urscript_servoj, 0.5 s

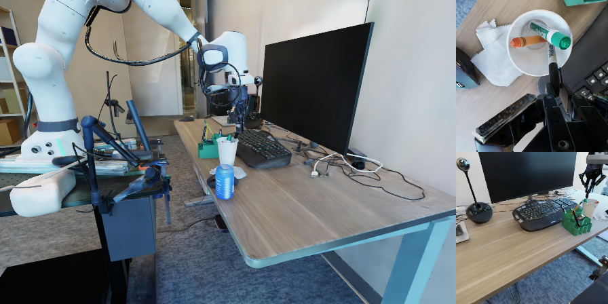R joints 5 31 -18 -105 10 140 24, 656 -134 154, 9 -3 -100, 67 74 4, 15. Camera 364 -967 372, 27 90 -34, 96 -28 1
servoj([0.0886, 0.5324, -0.3128, -1.8366, 0.1832, 2.4371, 0.4256])
rq_move(211)

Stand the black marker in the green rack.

servoj([0.0988, 0.3282, -0.3165, -1.9072, 0.1138, 2.3797, 0.2561])
rq_move(255)
